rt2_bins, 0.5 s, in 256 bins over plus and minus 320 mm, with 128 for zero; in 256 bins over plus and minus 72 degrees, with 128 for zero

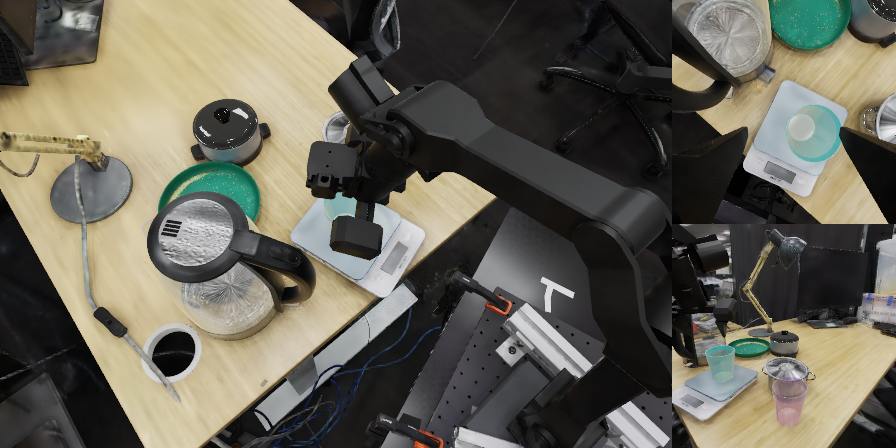R 399 23 155, 32 21 -93, 67 -74 6, 86. Camera 169 228 698, 35 -29 -89, -64 -77 0

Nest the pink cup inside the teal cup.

0 151 77 121 130 133 77 1
